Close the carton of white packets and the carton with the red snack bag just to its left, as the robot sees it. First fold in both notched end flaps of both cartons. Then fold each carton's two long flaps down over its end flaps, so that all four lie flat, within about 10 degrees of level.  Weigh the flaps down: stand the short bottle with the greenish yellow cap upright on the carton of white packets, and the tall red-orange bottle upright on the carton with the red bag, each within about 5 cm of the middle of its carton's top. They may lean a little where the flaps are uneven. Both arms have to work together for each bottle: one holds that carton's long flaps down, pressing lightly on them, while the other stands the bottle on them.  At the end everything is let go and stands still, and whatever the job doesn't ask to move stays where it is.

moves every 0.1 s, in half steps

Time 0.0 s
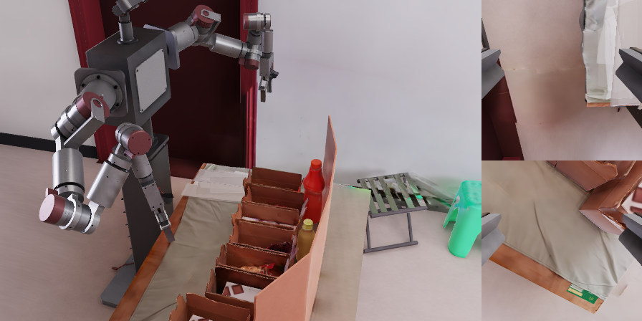C534 R447764539526596491533482407082e397719508 L528762760501600499469499405082e515715805

L503502490e501502497
L515508469495502498500e502506489
L526518436487504494500e501516478
L534528405482506492500e501524468
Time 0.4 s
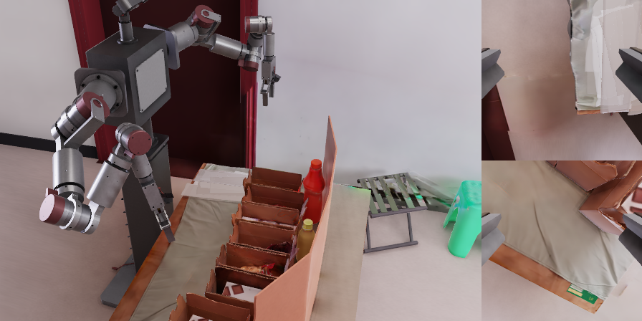C534 R447764539527596491533482407082e397719508 L531765750503600492468493406082e515717802

L544534380479510488500e502528457
L552538360478512485500e500532447
L557538346476514481500e497536439
L559534337476518475500e492538435
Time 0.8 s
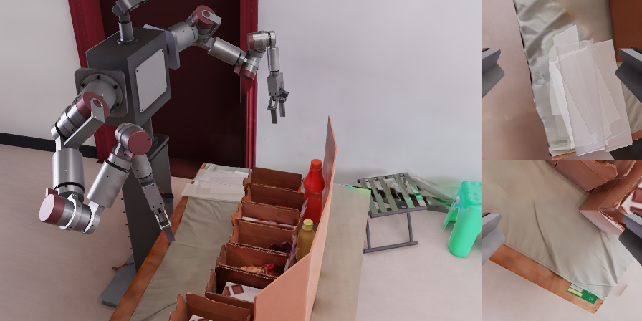C534 R447764539527596491533482407082e397719508 L543773721513596474457482411082e514724792

L558530330477520470500e487540433
L551522329477524466500e481540430
L541510330478528463500e478538432
L528500335481530460500e475534435
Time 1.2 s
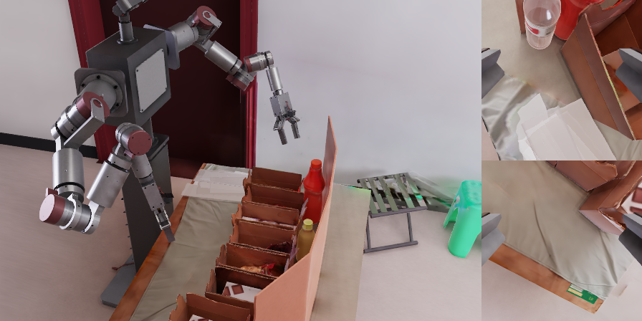C534 R447764539527596491533482407082e397719508 L554777686529585456437482424082e510732779

L514488342483530459500e473530437
L498480356484530461500e472528444
L487474373485528465500e472522451
L480474397489522470500e476516457
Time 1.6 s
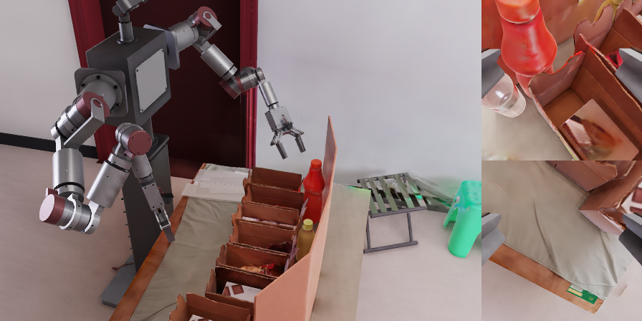C534 R447764539527596491533482407082e397719508 L554774658539570440420494440082e505738769

L481476422494518477500e484510467
L488482453497512486500e491504480
L495488480498504494500e497502491
L500492494
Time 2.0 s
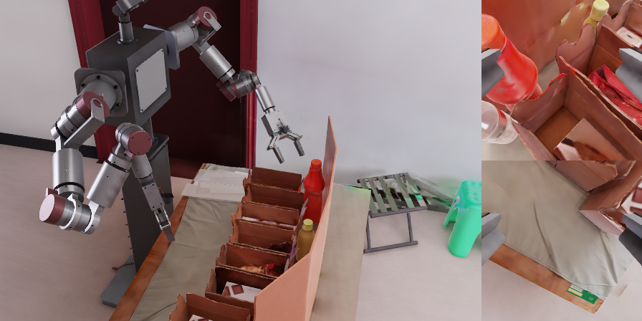C534 R447764539527596491533482407082e397719508 L551772650541565436416499446082e502739765

L502494499
L502494499
L501494497
L501494497
L502496499
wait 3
R513502508502498499500e505504502
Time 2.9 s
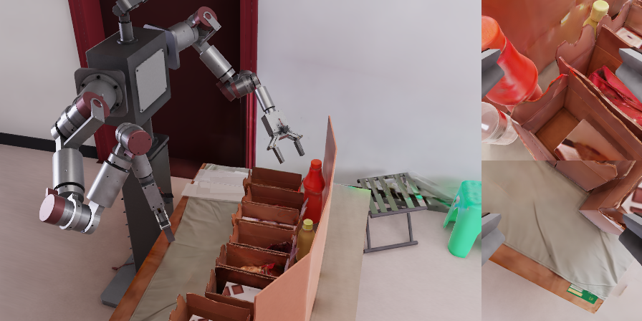C534 R447764539526596491533483407082e398719508 L551772650541565436416499446082e502739765

R547504532509494495500e519516512
R594506562517488488500e535530528
R637508587523482481500e551542541
R668510601522478477500e565548557
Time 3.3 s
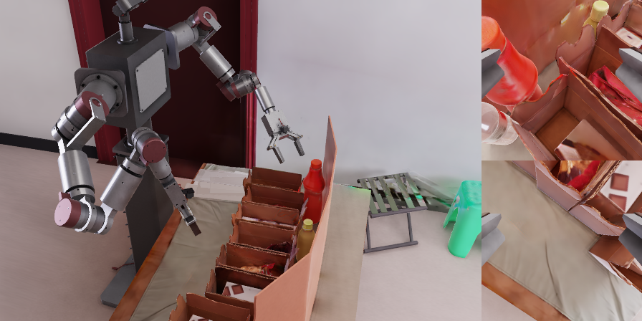C534 R469765552536593506541489409082e406725514 L551772650541565436416499446082e502739765

R686514610517474475500e577548572
R695520613510472473500e582544586
R691528612499472473500e582538594
R680536612486468473500e579530603
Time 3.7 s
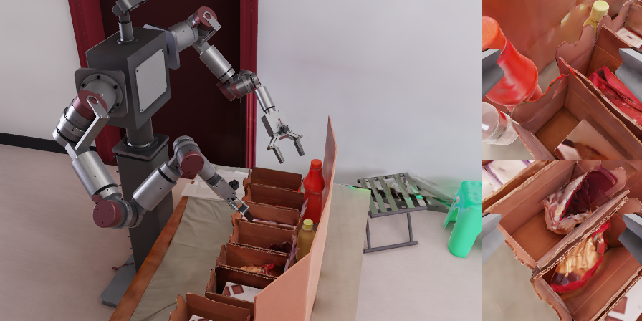C534 R509770573551584516557481420082e421733531 L551772650541565436416499446082e502739765

R662538610475466473500e574520605
R640536605470466475500e564512602
R615528595466466476500e553504594
R590520585467470480500e542500581
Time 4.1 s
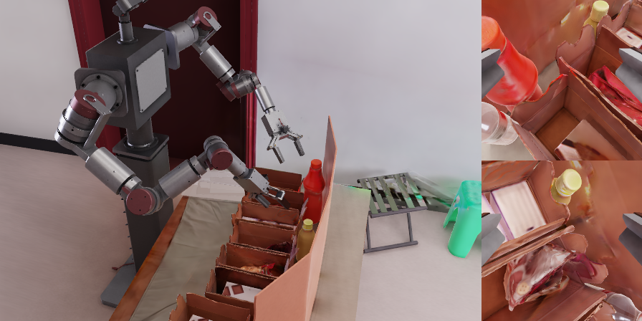C534 R535777590561578512568457440082e432736548 L551772650541565436416499446082e502739765

R562512567471476485500e529496564
R534504543482486492500e518496538
R513500519494494496500e507498514
R504498505
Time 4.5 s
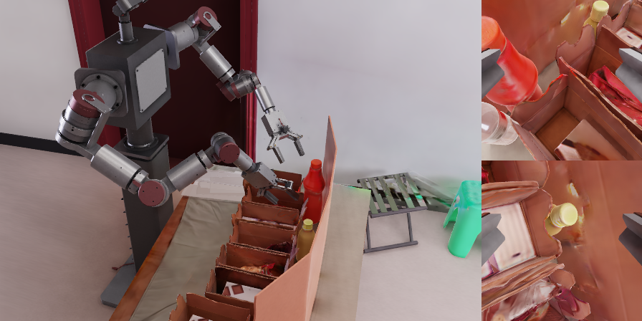C534 R543778600566575509570444455082e437735557 L551772650541565436416499446082e502739765

hold
hold
hold
R506508494499498503460
R512516487499498503460
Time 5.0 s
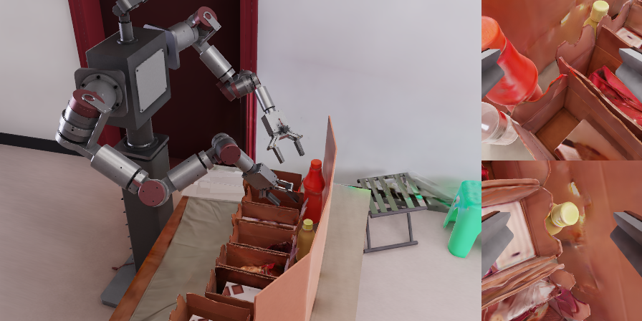C534 R544780599565576509571445457063e437735557 L551771650541565436416499446082e502739765

R515518484499498503460
R515518484499496504460
R515518484499496504461e503500514
R515516484499498503474e500504517
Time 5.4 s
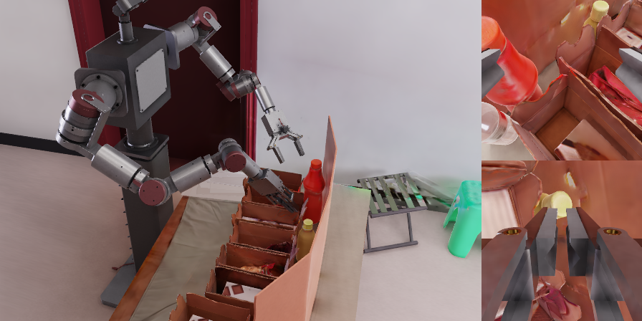C534 R548782595563577510573445459007e438734557 L551771650541565436416499446082e502739765

R513520489501498504493
R513520489499498504500
R514518485499498503500
R514516486499496503500
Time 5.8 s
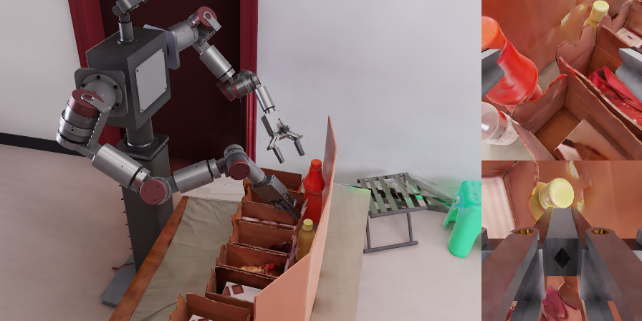C534 R550788591561579510575447461000e439733559 L551771650541565436416499446082e502739765

R514520486
R515518488499498503500e504498518
R512522492e504500522
R510526499
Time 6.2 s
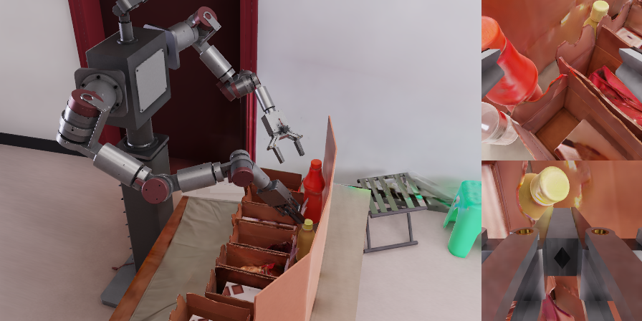C534 R554791589560579511576447463000e440732561 L551771650541565436416499446082e502739765

R510526499
R505526502496500501500
R499528509492500501500
R498516507
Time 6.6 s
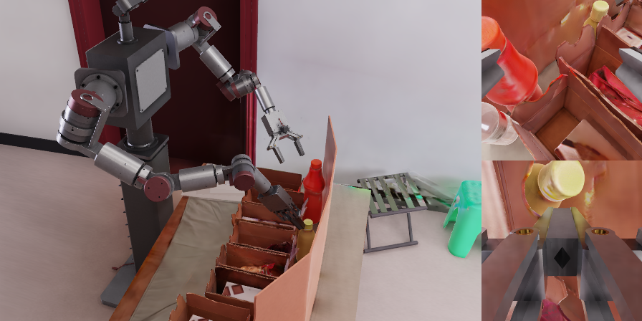C534 R554797589559580508577447464000e440733564 L551771650541565436416499446082e502739765

R491510512492500501500
R484510514488500502500e496508531
R481512519486498503500e494510536
R479516518489500504500
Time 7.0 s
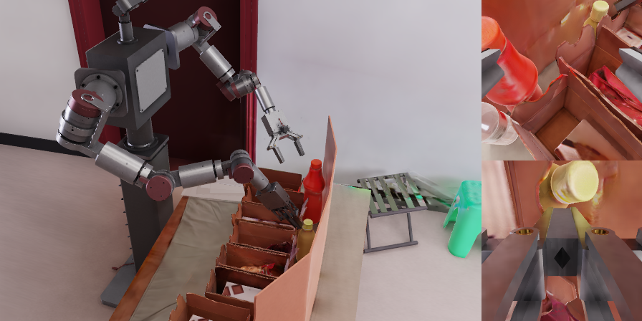C534 R552799591558581501577445468000e440734569 L551771650541565436416499446082e502739765

R482516515490500501500
R485514512492500501500
R486514509492500503500
R488512508
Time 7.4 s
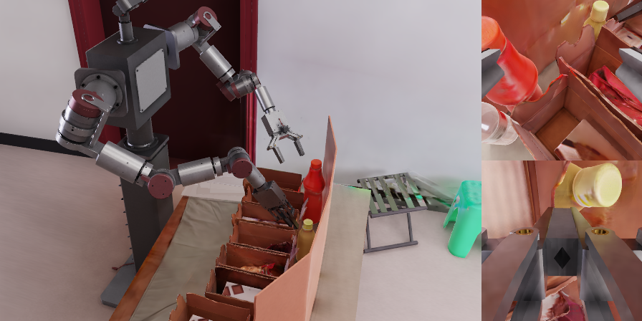C534 R549801594558582496578444471000e439735572 L551771650541565436416499446082e502739765

R490512508
R491512503498500501500e488512515
R491512503e489510517
R489512506
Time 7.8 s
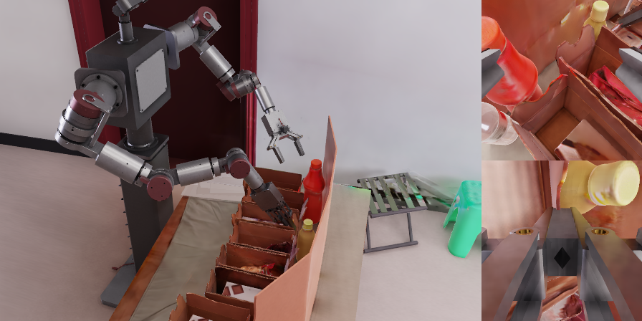C534 R547804594557582495578444472000e437737574 L551771650541565436416499446082e502739765

R492510503498500501500
R494508502
R497506503
R496508501
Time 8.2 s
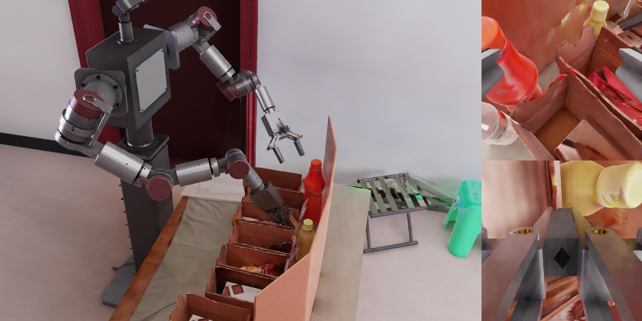C534 R546805595557582495578444473000e437737574 L551771650541565436416499446082e502739765

R496508501
R496508501
R496506501
R496506501e494506513
